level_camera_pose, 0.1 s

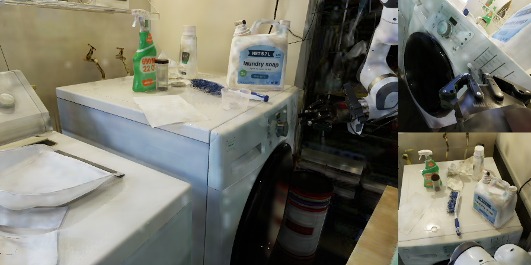R 406 305 945, -97 23 8, -8 -59 80, 27. Camera 216, 1 37 93, 100 -4 0
R602576486403523508492441580027

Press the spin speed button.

R599577488403523508492441580000
